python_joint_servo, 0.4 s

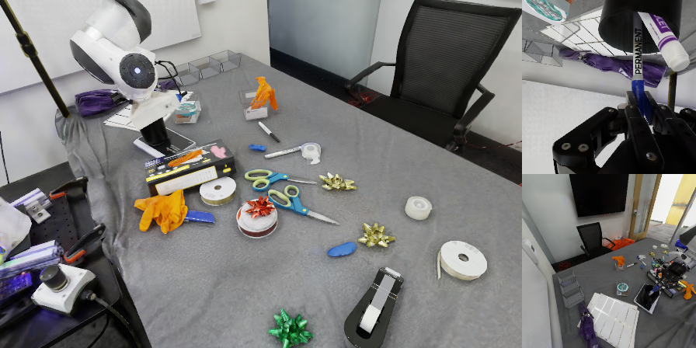R joints -125 -13 127 -145 87 110 -161, 434 211 189, 8 87 -49, -99 0 -15, 15. Camera 283 -725 590, 39 64 -66, 82 -57 -7
arm.servo_j([-2.186, -0.229, 2.225, -2.530, 1.525, 1.925, -2.813])
arm.gripper.move(0.015)

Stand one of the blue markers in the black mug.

arm.servo_j([-2.185, -0.263, 2.224, -2.512, 1.534, 1.910, -2.812])
arm.gripper.move(0.000)
